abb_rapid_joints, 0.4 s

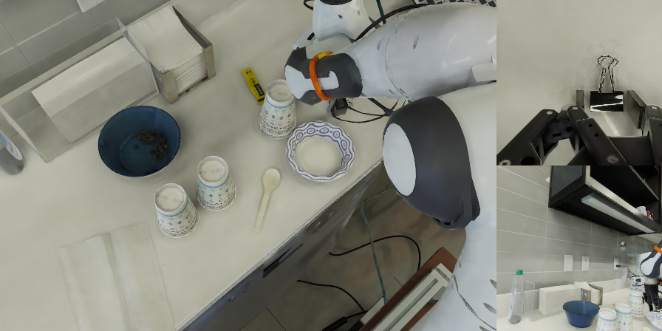R joints -23 20 -7 -120 -10 139 -78, 495 -308 13, -9 -15 -99, -85 53 -1, 48. Camera 165 233 882, 34 -29 -89, -64 -77 0
MoveAbsJ [-22.5,20.3,-6.9,-119.6,-10.2,139.3,-78.1], vmax, fine, tool0;
g_MoveTo 47.8;

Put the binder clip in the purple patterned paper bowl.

MoveAbsJ [-22.5,20.5,-6.9,-119.2,-10.5,138.6,-78.5], vmax, fine, tool0;
g_MoveTo 3.8;
